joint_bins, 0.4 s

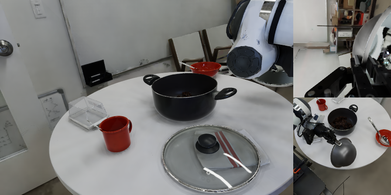R joints 21 31 -18 -142 -86 106 80, 396 -236 214, 5 -99 -14, -3 14 -99, 13. Camera 233 527 398, 65 -63 -42, -73 -68 -12

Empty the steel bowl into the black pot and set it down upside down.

131 151 133 141 135 122 137 1
